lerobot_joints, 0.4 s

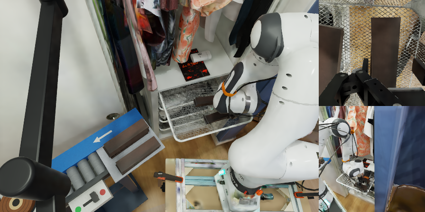R joints -2 36 -4 -151 -4 188 -111, -36 -364 -88, -2 2 -100, -34 94 3, 68. Camera 322 146 968, 1 -45 -89, -100 -2 0
{"j1.pos": -1.7, "j2.pos": 35.8, "j3.pos": -3.6, "j4.pos": -151.4, "j5.pos": -3.9, "j6.pos": 188.0, "j7.pos": -110.7, "grip.pos": 77}

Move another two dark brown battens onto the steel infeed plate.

{"j1.pos": -3.4, "j2.pos": 37.5, "j3.pos": -1.9, "j4.pos": -151.0, "j5.pos": -4.6, "j6.pos": 190.4, "j7.pos": -110.7, "grip.pos": 76}
